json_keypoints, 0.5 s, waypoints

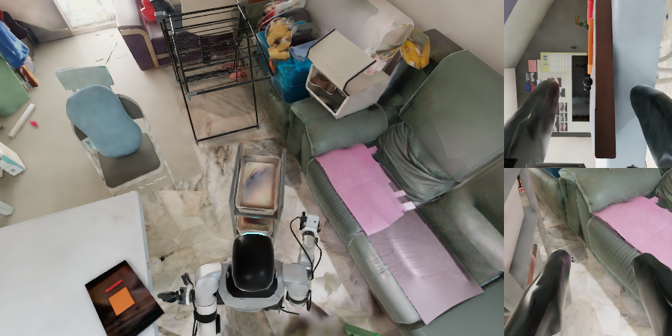R 288 -258 819, 91 -22 -35, -24 -97 0, 44. L -29 345 759, -1 100 -1, -1 -1 -100, 52. Camera -172 5 1941, 53 -1 -84, 0 -100 1
{"right": {"points": [178.7, -231.2, 861.4, 295.5, -227.0, 819.2, 280.1, -289.2, 819.1]}, "left": {"points": [-28.2, 224.6, 760.1, -29.2, 344.2, 722.9, -28.5, 345.0, 794.8]}}

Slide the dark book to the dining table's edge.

{"right": {"points": [178.8, -231.0, 861.5, 295.6, -226.9, 819.3, 279.9, -289.5, 819.2]}, "left": {"points": [-48.9, 220.5, 749.3, -50.1, 340.0, 712.4, -49.2, 340.9, 783.1]}}
